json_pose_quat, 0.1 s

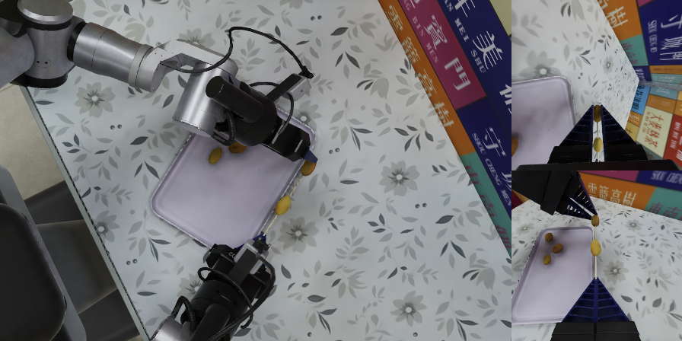R 340 -134 94, 66 38 -65, 50 -87 0, 2. L 486 -42 101, 47 -54 -70, 35 -61 71, 15. Camera 352 -67 1307, 3 4 -100, 89 -45 1
{"right": {"position": [0.340, -0.134, 0.094], "rotation": [0.110, -0.877, -0.232, -0.406], "gripper": 0.002}, "left": {"position": [0.486, -0.042, 0.101], "rotation": [0.353, 0.884, 0.263, 0.160], "gripper": 0.015}}

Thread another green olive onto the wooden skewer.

{"right": {"rotation": [0.110, -0.876, -0.232, -0.408], "gripper": 0.000}, "left": {"position": [0.492, -0.039, 0.103], "rotation": [0.353, 0.883, 0.263, 0.161], "gripper": 0.028}}
